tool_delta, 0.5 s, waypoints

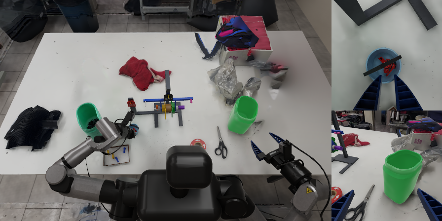R 457 912 374, -36 28 89, 93 -2 38, 102. L -216 1084 500, 20 88 42, 91 -1 -41, 20. Camera 1157, -1 86 51, 100 1 0

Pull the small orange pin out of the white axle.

L490498466501500500499
